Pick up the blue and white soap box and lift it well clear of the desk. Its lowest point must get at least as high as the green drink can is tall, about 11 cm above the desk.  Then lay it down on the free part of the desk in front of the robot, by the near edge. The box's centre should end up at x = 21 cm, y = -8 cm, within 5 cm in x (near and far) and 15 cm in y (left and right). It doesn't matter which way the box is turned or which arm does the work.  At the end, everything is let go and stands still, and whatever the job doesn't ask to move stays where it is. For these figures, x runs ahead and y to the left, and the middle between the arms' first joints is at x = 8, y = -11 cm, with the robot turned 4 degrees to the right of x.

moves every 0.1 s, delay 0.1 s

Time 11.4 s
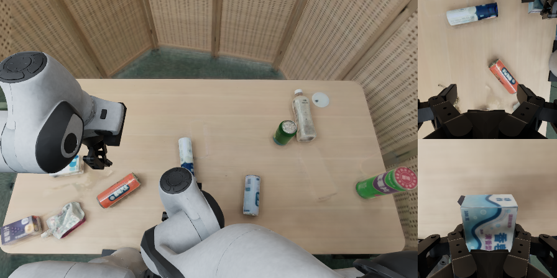C568 R482711252500597475600499495056e539561217 L434654300502600499495499400085e428568182

R492523498
R492518499
R492513500
R492510501
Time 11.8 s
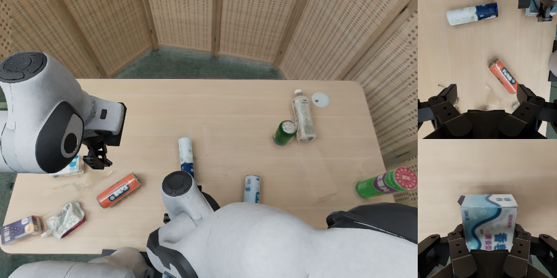C568 R482718251500597475600498495056e537563227 L434654300502600499495499400085e428568182

R493509502
R494509502
R494507502
R495507501
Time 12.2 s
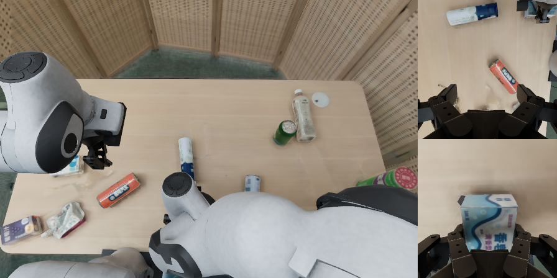C568 R481721251500597474600499495056e536565232 L434654300502600499495499400085e428568182

R494506501
R494504502
R494502502
R494500501
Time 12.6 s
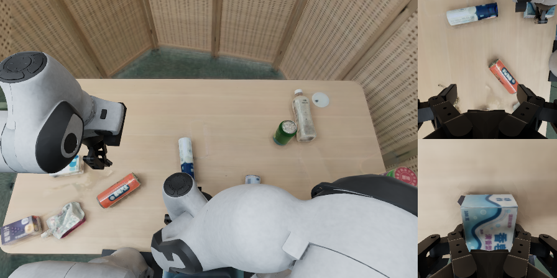C568 R481723251500597474600499495056e535566235 L434654300502600499495499400085e428568182

R495500501
R495500501
R495500501
R496500500
